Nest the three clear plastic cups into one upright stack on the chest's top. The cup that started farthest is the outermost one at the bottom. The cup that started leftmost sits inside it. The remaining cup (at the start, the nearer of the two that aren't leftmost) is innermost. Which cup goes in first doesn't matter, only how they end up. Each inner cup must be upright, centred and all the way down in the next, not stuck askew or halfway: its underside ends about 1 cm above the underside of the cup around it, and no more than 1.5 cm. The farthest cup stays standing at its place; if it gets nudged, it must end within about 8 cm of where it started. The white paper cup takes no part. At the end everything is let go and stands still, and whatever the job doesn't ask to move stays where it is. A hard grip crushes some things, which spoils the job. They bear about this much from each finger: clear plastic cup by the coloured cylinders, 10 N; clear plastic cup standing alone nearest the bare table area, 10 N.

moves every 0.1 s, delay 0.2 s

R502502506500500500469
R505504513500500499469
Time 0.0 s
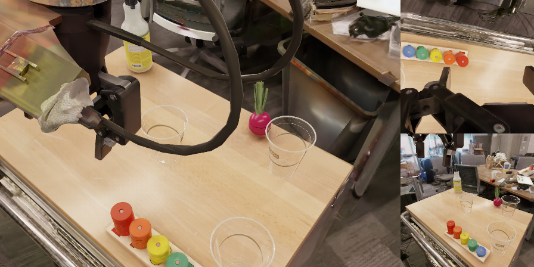C546 R465574316480598500412482545086e384496246

R510510530500500498471
R514515542500500497481
R518523552500500497489
R520528555500500496500
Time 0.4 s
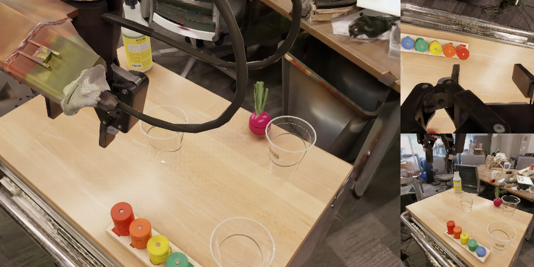C546 R468577324482598500412484544061e388495250

R520532555500500496500
R518534554500500495500
R518537551500500495500
R518540549500500495500
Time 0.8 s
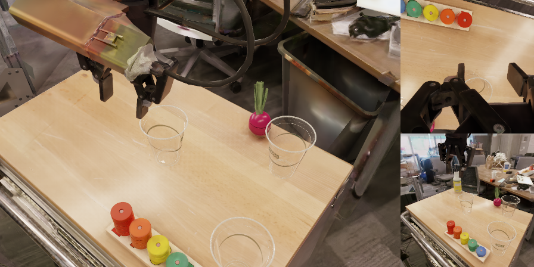C546 R475590347488599500411490544054e400494266

R516544544499500496500
R515546540499500496500
R512540529500500496500
R509534521500500496500
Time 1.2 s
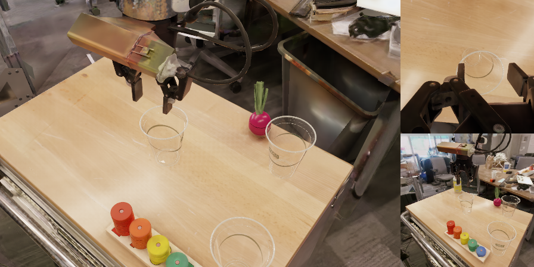C546 R481608367495600499410496544054e410498283

R505521510
R502514507500500498500
R501504503
hold
